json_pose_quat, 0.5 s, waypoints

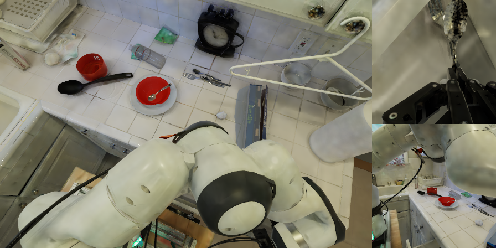R 291 -484 -91, 46 22 -86, 54 70 46, 7. Camera 166 -173 811, 35 15 -93, 40 -92 0
{"arm": {"position": [0.291, -0.484, -0.091], "rotation": [0.184, 0.338, 0.904, 0.188], "gripper": 0.007}}

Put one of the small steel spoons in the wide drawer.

{"arm": {"position": [0.289, -0.465, -0.136], "rotation": [0.156, 0.304, 0.921, 0.184], "gripper": 0.000}}
